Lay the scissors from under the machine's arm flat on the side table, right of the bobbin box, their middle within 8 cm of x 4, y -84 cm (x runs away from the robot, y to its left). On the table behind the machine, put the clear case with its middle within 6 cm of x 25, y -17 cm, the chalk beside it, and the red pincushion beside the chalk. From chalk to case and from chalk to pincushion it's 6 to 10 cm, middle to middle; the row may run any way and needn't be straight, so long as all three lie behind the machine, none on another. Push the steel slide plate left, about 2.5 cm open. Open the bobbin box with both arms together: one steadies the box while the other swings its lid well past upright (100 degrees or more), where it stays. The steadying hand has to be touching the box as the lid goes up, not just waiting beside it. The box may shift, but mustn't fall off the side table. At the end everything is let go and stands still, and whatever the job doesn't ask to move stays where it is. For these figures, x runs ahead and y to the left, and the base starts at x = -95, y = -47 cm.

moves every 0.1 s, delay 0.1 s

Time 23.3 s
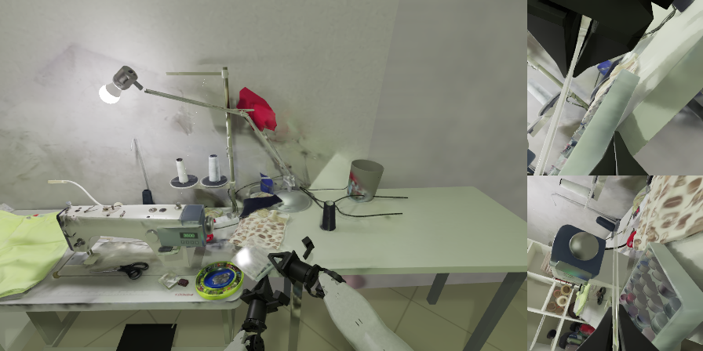C527 R505654411426512567537590524004e579642270 L501670404520481596566575501000e458651252 E500527

hold
R501499500500501501496 L501500499500501500500
R502499499500502501496 L502500499500502500500
R505500498501505501496 L503500498501504500500
R507500498501507501496 L504501498501505500500
R510501497501509501496 L504500498500506500500
R511502497501510501496 L505500497500507501500
R512502496501511502496 L506499496501507501500
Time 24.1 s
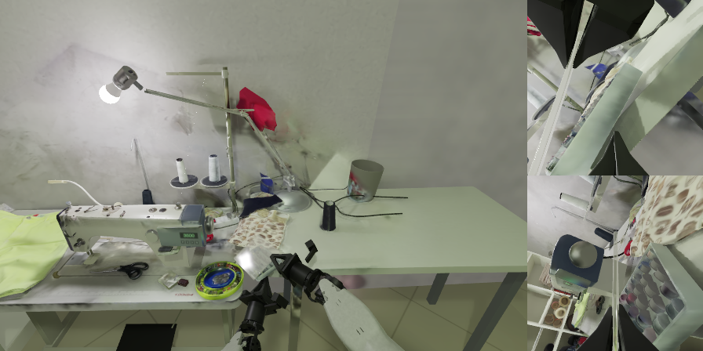C527 R507654410433510574537590522004e578645266 L502672403526482595566575496000e456651252 E500527

R511502496501511502496 L506498497501507500500
R511503495501511502496 L507498497500507500500
R511502496501511502496 L508497497500507500500
R509502496501510501496 L505496498501506500500
R508501497501508501496 L505495499501506500500
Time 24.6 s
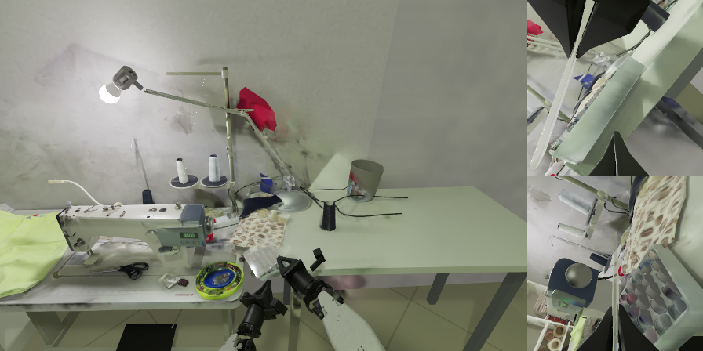C527 R513655408447506585538591517004e575649258 L504673400536482591565575489000e453651252 E500527

R506500498501506501496 L504494500501505500500
R506500499500505501496 L504494500501503500500
R504499500 L503495501
R503499500 L503497501
R502499500 L503496501
